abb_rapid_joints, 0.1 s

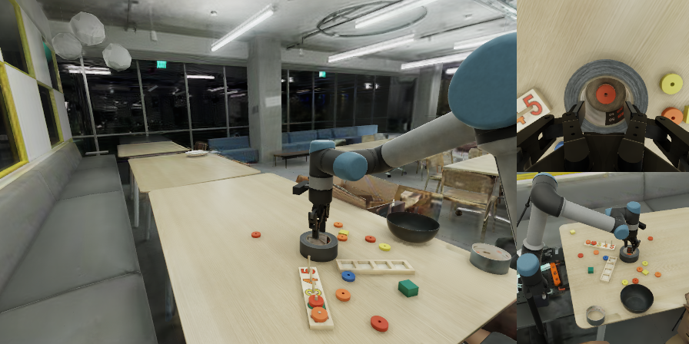R joints -205 -70 97 -117 -90 -35, 598 -127 79, 0 1 -100, 17 -98 0, 51. Camera 195 563 477, 68 -69 -24, -72 -70 -3
MoveAbsJ [-204.7,-69.8,96.9,-117.2,-89.8,-34.7], vmax, fine, tool0;
g_MoveTo 50.8;

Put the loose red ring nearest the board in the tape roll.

MoveAbsJ [-202.3,-79.1,107.4,-118.5,-89.8,-28.4], vmax, fine, tool0;
g_MoveTo 50.9;
